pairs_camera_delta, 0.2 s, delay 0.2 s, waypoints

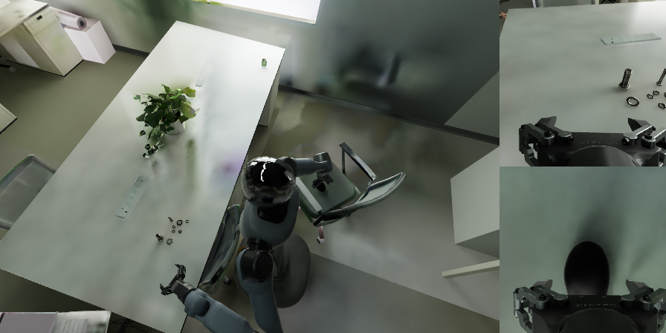R 553 149 1930, 15 44 89, -82 55 -13, 103. L -409 534 1213, -65 -7 76, 55 -73 41, 103. Camera 1448, 0 -52 -86

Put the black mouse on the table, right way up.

R: position x=+0 y=-3 z=+0 rotation rx=+0.3 ry=-0.1 rz=-0.1 grip=-1
